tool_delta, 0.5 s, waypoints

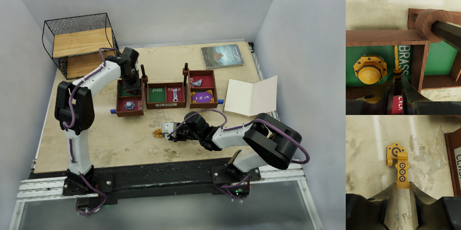R -17 858 366, -81 52 27, 7 -37 92, 22. L -179 828 562, 9 95 31, 99 -13 10, 11. Camera 902, -1 88 47, 100 1 0

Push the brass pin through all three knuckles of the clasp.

R491491499502498500478 L509503466500500500489
